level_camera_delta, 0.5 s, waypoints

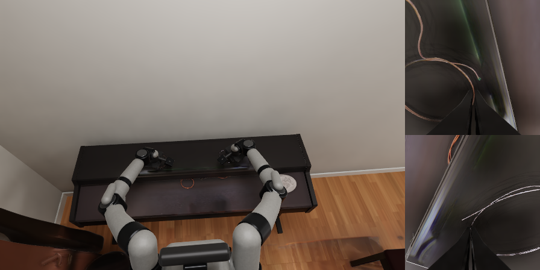R 167 1196 658, -1 100 -1, -56 0 83, 2. L -268 1200 622, 1 100 -1, -26 -1 -97, 3. Camera 1318, -1 82 57, 100 1 0

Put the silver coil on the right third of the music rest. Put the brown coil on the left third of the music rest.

R501503500501500500498 L498502501501500501497
